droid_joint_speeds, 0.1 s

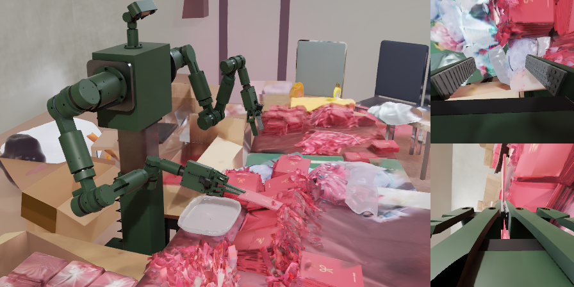R joints 119 -76 -1 98 -49 -86 -10, 496 -183 166, 98 1 -22, -21 -27 -94, 2. L joints -109 -88 109 -139 -5 140 -23, 395 429 180, 29 -1 -96, -1 -100 1, 85. Camera 947 -1676 918, -32 88 -34, 94 34 0

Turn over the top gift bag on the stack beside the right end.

[0.16, 0.01, -0.09, 0.19, 0.15, -0.17, -0.82, 1.00, 0.00, 0.00, 0.00, 0.00, 0.00, 0.00, 0.00, 0.00]
